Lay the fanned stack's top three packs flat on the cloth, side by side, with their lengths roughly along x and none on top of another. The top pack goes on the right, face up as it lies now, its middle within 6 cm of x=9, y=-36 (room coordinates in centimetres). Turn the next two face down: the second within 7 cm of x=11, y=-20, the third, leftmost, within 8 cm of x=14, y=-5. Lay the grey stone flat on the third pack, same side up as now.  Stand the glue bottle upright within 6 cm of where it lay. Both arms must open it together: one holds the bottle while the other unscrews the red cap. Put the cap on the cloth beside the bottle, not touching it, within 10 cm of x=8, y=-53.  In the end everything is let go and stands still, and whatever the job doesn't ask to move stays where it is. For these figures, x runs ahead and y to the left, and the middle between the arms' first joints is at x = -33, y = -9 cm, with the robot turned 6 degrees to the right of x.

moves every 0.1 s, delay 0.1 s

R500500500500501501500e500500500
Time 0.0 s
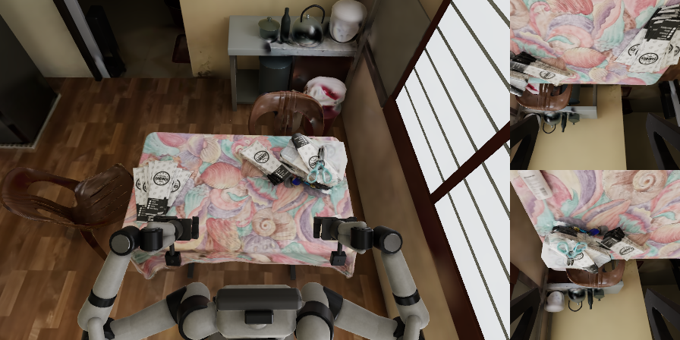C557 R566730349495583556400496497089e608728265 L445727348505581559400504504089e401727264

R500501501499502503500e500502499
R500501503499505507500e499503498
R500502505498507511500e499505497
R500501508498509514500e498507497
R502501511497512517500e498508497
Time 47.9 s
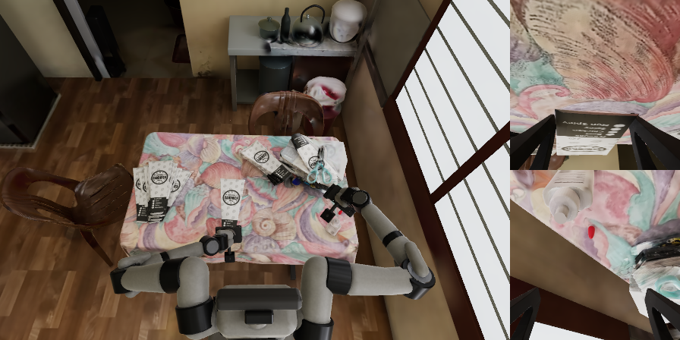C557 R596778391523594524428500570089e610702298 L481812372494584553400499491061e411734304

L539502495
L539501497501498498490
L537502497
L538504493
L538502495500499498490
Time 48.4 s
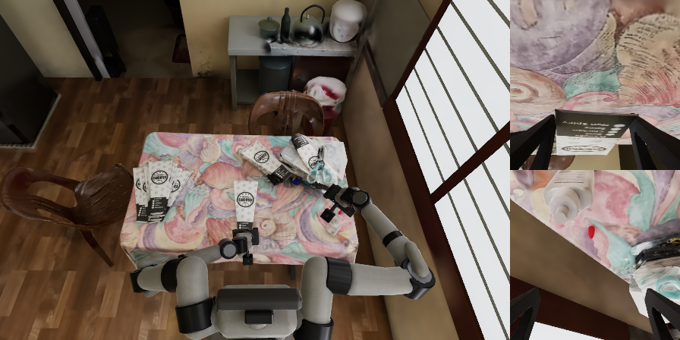C557 R596778391523594524428500570089e610702298 L499812370494584554401500490061e421747307

L538502497500498499490
L537502495e529526501
L539502495500498498490e531526500
L539504494
L536502497
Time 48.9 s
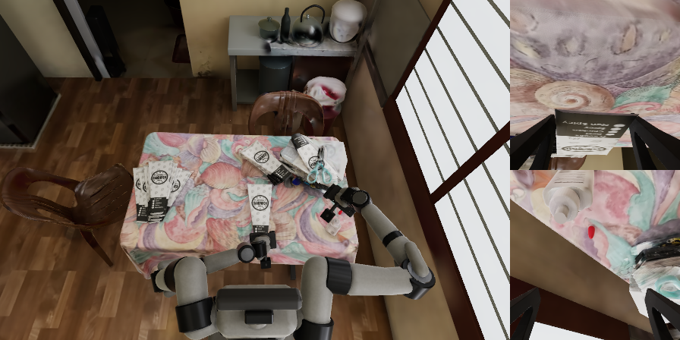C557 R596778391523594524428500570089e610702298 L516814368493584554401500487061e434758309

L538500495500498498490
L539502494
L538502494500498499490
L538501495
L538501496500498499490
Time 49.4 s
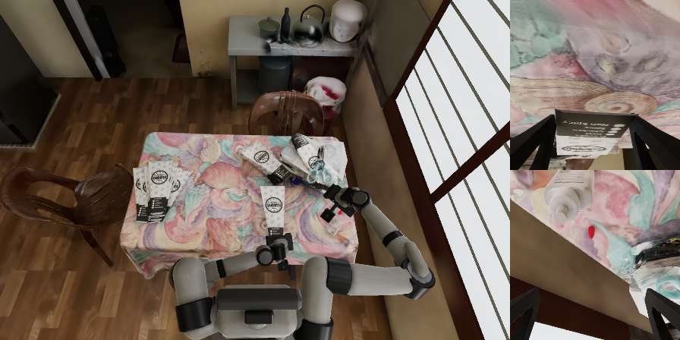C557 R596778391523594524428500570089e610702298 L534815366492584554401500485061e450764311

L538501495
L538501494499498498490
L539501495500497498490
L537501495
L523500496
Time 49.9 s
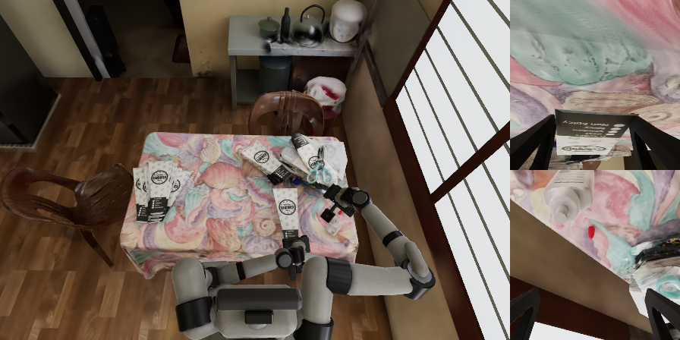C557 R596778391523594524428500570089e610702298 L551817363491584553402501483061e465767311

L518501498
L517503499
L520504497
L519501498500499498490e516494506
L515501499e513493507
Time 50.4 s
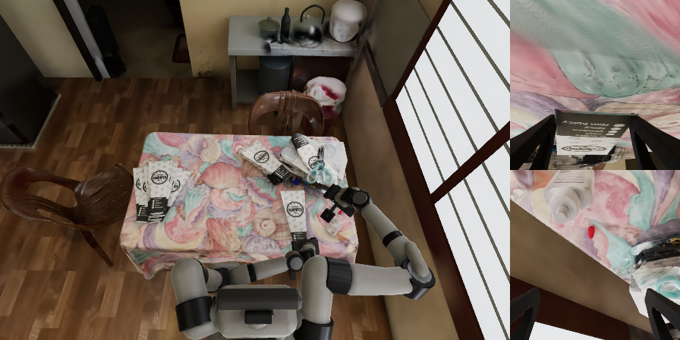C557 R596778391523594524428500570089e610702298 L559819362491584553402501481061e474767311

L509503500
L504504503
L502506501
L502507501
L502506501e503495505
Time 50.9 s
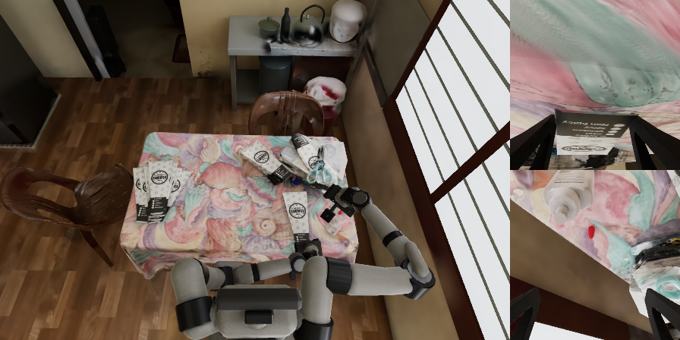C557 R596778391523594524428500570089e610702298 L560821362491584553402501482061e476766312

L503505502e502495506
L502503501
L502500502
L503499501
L503499501
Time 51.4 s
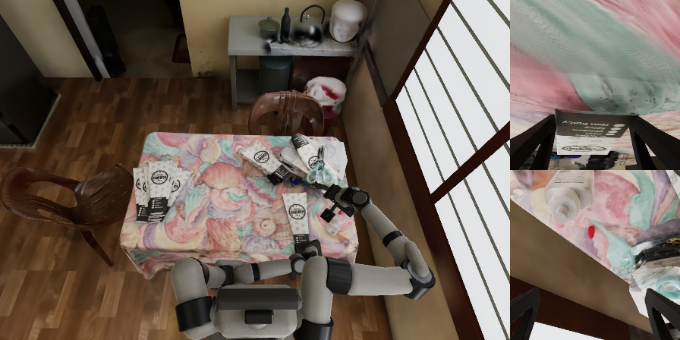C557 R596778391523594524428500570089e610702298 L560823361490584553402501481061e477765313

L502499501
hold
hold
hold
L500501500499500500519
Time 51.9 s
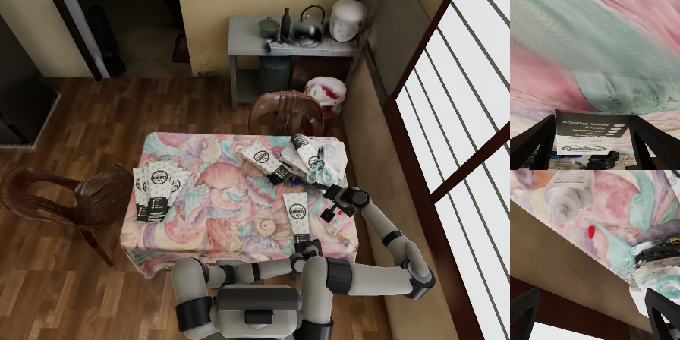C557 R596778391523594524428500570089e610702298 L561823362491584553402502481061e477765313

L500501500499500500519
L500500501500500500515
hold
hold
hold
